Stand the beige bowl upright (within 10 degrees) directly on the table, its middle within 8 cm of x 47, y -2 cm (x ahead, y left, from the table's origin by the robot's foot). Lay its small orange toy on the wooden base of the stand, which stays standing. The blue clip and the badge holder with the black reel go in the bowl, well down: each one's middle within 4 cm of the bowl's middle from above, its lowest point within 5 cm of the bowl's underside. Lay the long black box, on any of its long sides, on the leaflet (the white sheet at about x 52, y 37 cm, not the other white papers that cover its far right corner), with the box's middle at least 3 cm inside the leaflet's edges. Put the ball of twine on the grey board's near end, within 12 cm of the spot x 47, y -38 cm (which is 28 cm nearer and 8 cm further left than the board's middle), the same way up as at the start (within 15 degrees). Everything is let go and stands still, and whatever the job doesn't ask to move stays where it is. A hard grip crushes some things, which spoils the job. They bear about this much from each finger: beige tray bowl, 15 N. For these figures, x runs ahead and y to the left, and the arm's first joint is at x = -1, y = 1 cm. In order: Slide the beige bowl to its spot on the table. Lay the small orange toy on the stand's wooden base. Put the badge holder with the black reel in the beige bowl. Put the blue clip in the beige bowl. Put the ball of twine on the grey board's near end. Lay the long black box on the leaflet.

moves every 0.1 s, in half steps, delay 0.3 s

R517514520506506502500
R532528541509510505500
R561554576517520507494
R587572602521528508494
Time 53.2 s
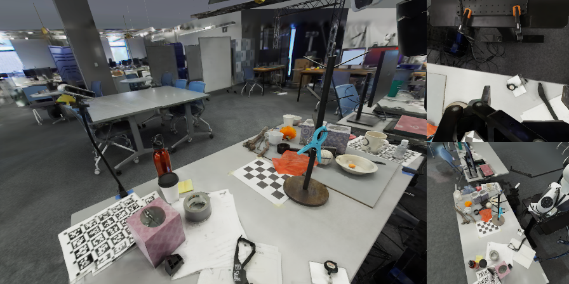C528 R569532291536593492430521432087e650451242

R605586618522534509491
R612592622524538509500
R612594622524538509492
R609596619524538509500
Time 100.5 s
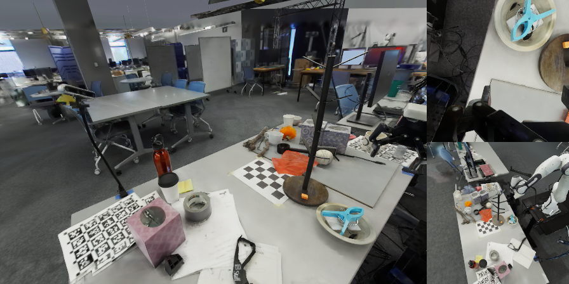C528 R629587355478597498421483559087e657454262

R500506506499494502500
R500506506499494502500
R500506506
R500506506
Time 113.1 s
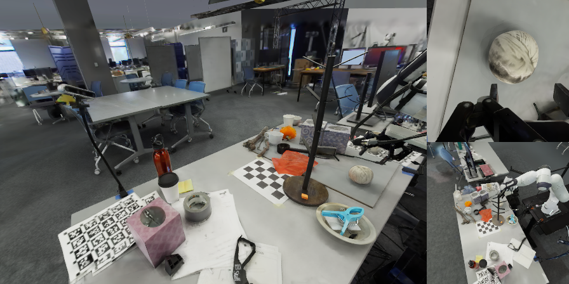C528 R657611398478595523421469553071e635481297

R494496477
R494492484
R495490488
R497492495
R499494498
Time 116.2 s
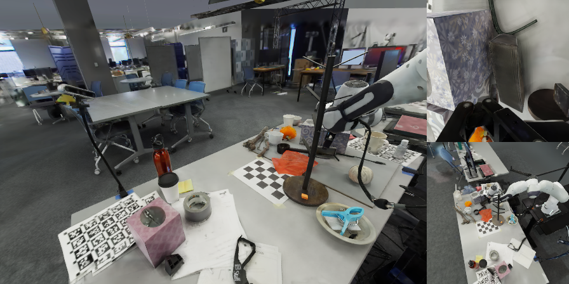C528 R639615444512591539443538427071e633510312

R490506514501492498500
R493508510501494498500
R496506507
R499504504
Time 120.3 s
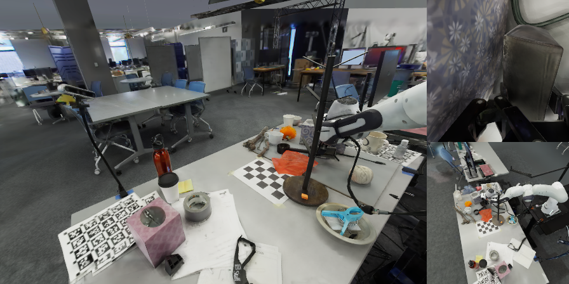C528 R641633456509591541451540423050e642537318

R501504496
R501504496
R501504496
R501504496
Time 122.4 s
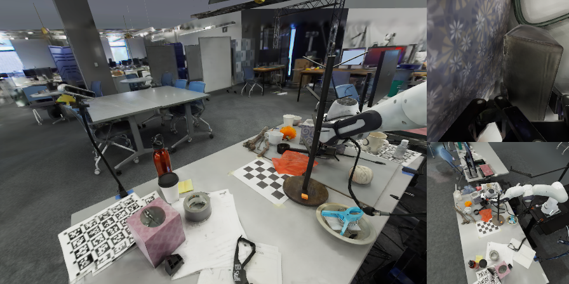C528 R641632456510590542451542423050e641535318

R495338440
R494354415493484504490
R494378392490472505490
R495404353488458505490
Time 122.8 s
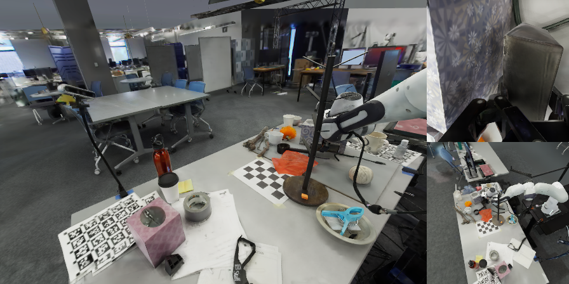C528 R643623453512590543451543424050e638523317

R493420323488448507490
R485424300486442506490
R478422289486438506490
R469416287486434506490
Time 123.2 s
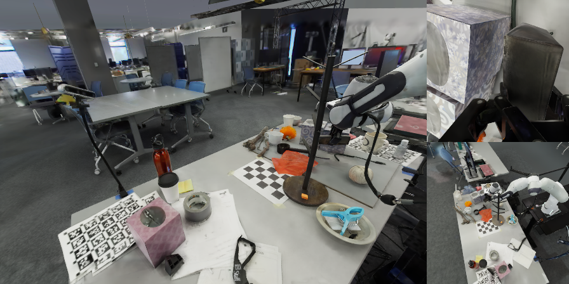C528 R645610441509591541460541418050e638501311

R460416288488432507490
R452418294491438504490
R448424301494446500490
R437432311496456499490
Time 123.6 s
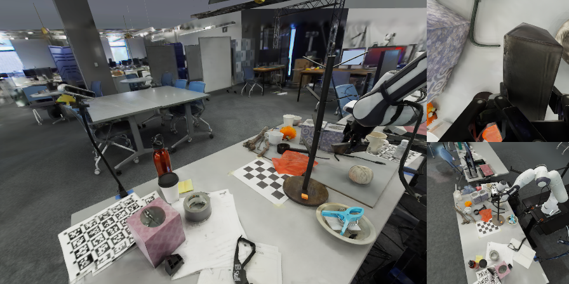C528 R644607414498595532484532406050e645480300

R426440318497462497490
R415446327497464497490
R406452335497466497490
R399456346499468498490
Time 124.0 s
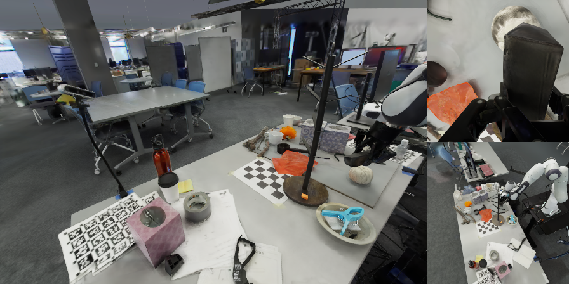C528 R636603385491597524508525403050e650466285

R393460354499470498490
R386466363499472498490
R382470370498472499490
R377476381496474499490
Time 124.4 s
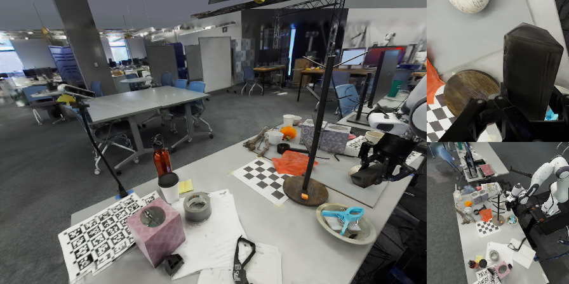C528 R623603359491598517525518405050e649458272

R372480390496474499490
R360486401499468502490
R349492410500460506490
R343494417502450513490
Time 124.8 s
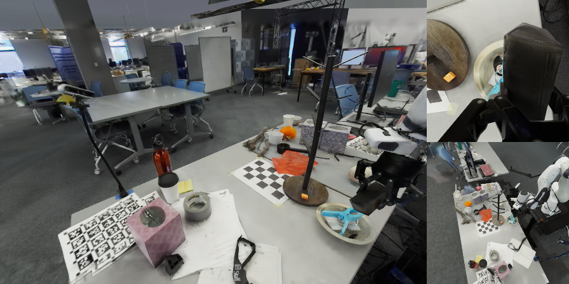C528 R605604337491599511539513409050e647455263

R337498423503444518490
R333502428504440522490
R327504435504436522490
R317506442506434523490
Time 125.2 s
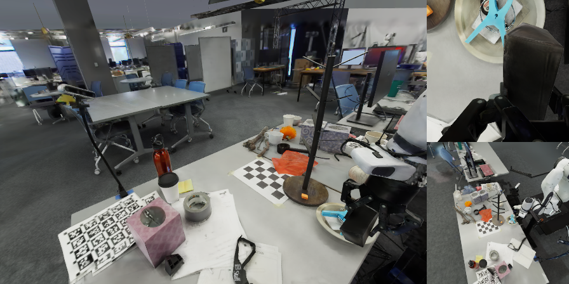C528 R585606319488599507557513419050e642456261

R309508446506434523490
R304510451503436524490
R300512450503438524490
R298514451502438523490
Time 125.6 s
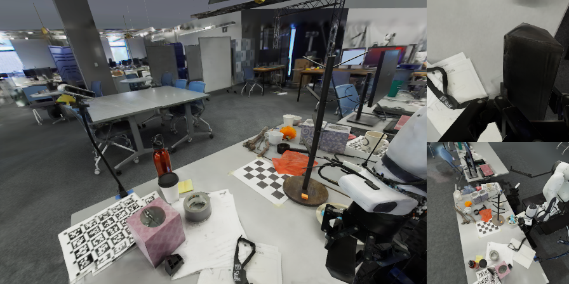C528 R564609304479598503579519441050e634459263

R296514451502436523490
R294514450502436523490
R294514450502436523490
R307516454502440521490
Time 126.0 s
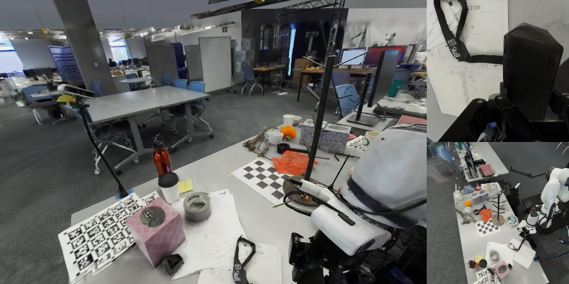C528 R540613292471596495591526469050e625466271

R322518461501444519490
R354532480503458518490
R382544499504470516490
R413548512503484511490
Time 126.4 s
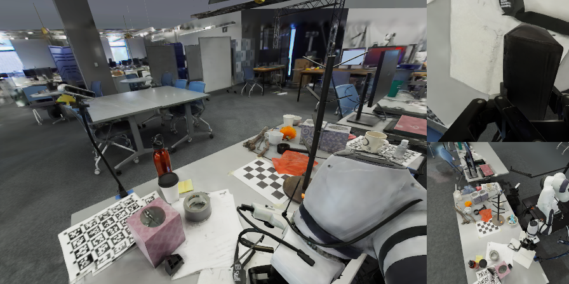C528 R517618281466593486594534498050e614477277

R436546521504492509490
R447532526504496507490
R453518526504496507490
R455502526504498507490
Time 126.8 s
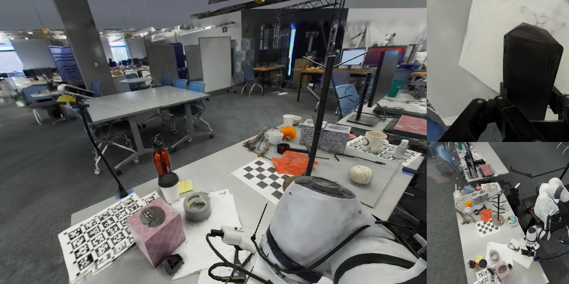C528 R505628277464591481592538511050e606489282

R457490525504498507490
R462490524504498507490
R464492523504498507490
R471488521503498505490
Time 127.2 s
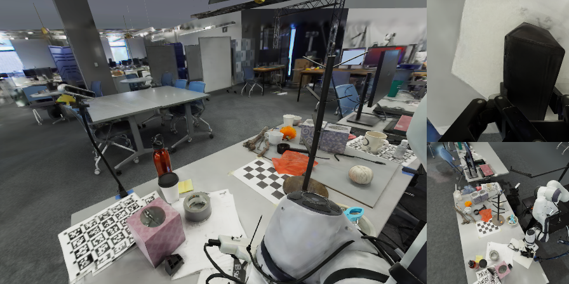C528 R504634277464591481592538511050e603495283

R476484518
R476484518
R476484518
R476484518
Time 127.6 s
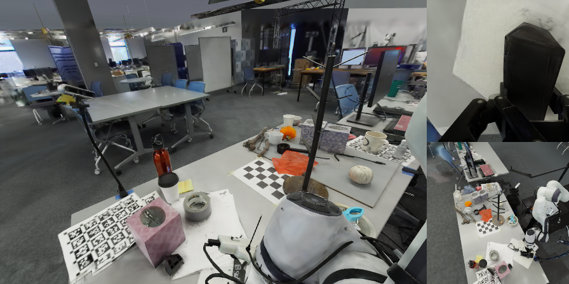C528 R503634277464591481592539511050e603495283

R476484518
R476484518
R479484515
R486488511
R495492503
hold
R503498497
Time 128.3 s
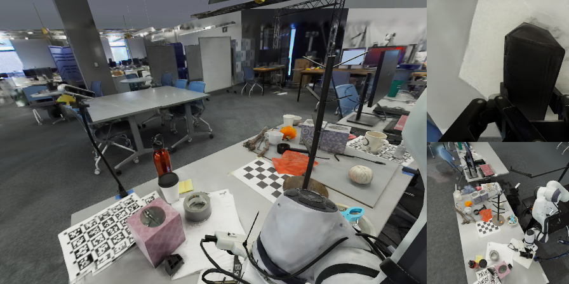C528 R501633279462591482591540512050e603495283

R503498497
R503498497
hold
hold
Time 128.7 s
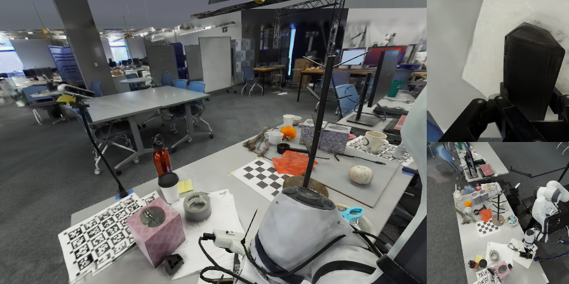C528 R500632279462591482591541512050e603495283

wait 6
R502498501498500499518
R502498501500500500518
R502500501500500500518
R502500501500500500512
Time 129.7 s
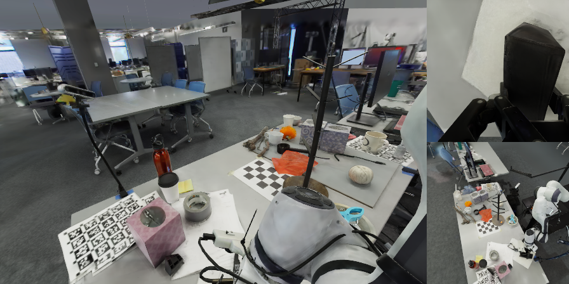C528 R500632279462591481591540512050e603495283

hold
R502504499
R504504499
R502504499
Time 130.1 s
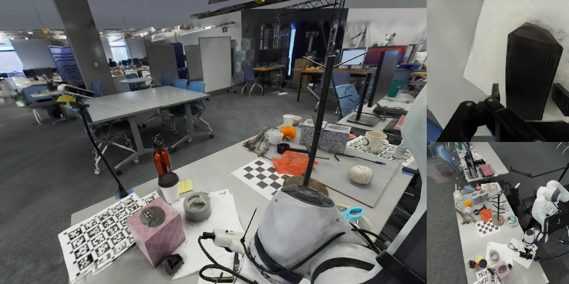C528 R500632279462590481591541512068e603495284

R502504499
R502504499
R502504499
R502504499
R516480501
R528458504499498498500
R542422512
R553390520
R553390520
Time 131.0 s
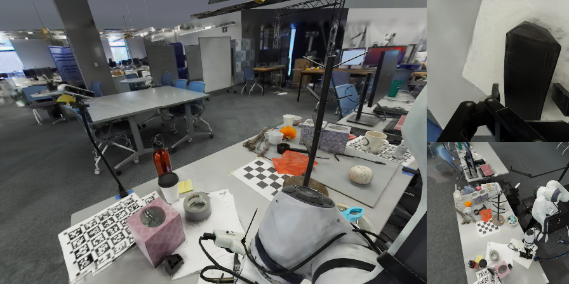C528 R501632279462591481591540512068e604494284

R553400518
R535438510502500499500
R517472505
R506492500
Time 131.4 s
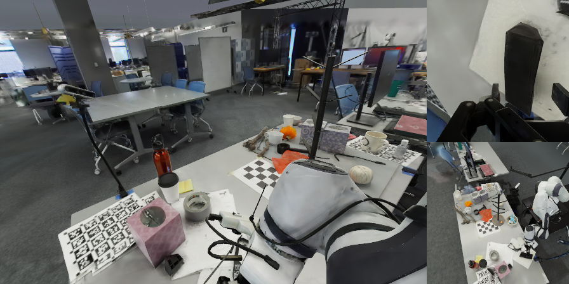C528 R505619282462590479591541512068e611486284

hold
hold
R496498501
R496498501
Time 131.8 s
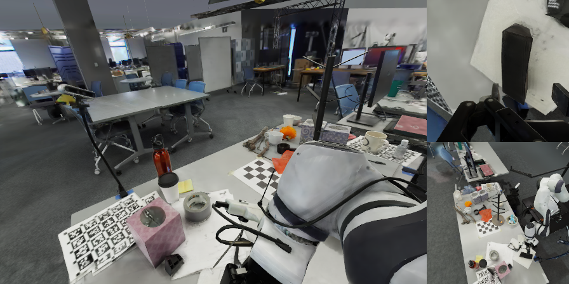C528 R508614283463591480591540512068e616481283

R496498501
R496498501
R496498501
R496498501
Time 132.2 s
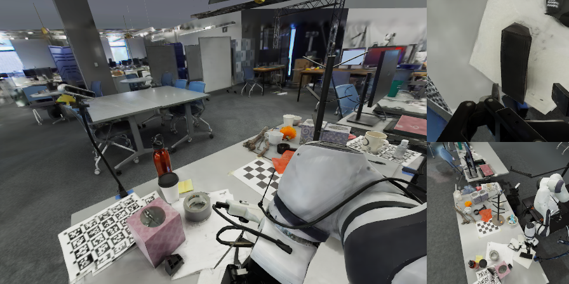C528 R508614283463591480591540512068e616481283

R496498501
R496498501
R496498501
R496498501
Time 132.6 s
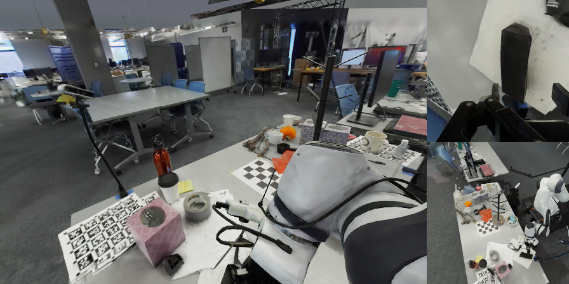C528 R508614283463591480591540512068e616481283

hold
hold
hold
hold
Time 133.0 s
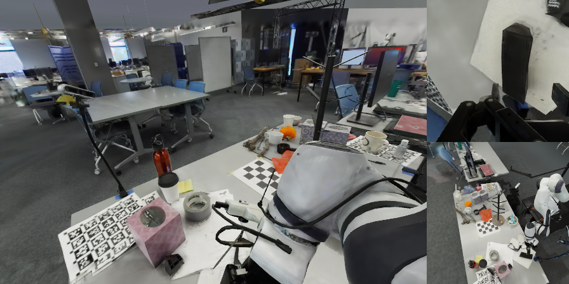C528 R508614283463591480591540513068e616481283

done
